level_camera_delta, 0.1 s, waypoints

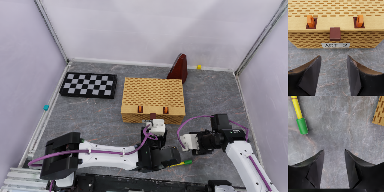R 253 787 262, -43 88 20, -8 -25 96, 42. L 49 725 309, 3 25 97, 100 1 -4, 50. Camera 884, 1 83 55, 100 -2 0

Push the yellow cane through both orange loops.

R478521456483494503501 L500500500499500499500
